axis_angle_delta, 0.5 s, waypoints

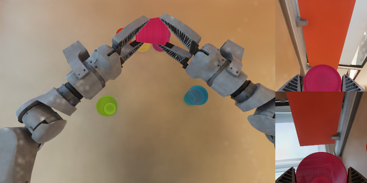R 555 -33 254, 71 70 -8, -11 0 -99, 81. L 558 23 252, 70 -71 -7, 11 1 99, 65. Camera 298 61 626, 23 -5 -97, -4 -100 4

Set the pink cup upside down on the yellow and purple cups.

right position: 0.0 0.0 0.0; rotation: 0.93 0.04 0.35 0.4; gripper: 7.6
left rotation: -0.20 -0.43 0.88 0.4; gripper: 5.5
